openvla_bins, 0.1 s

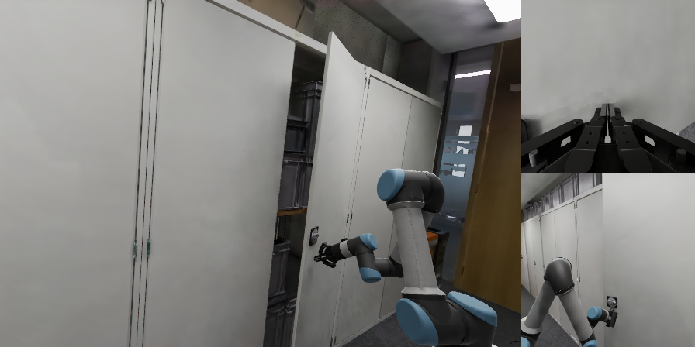R 289 430 1269, -67 46 59, 35 89 -30, 1. Camera 638, 10 -99 -9

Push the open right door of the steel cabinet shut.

124 127 131 128 130 128 1
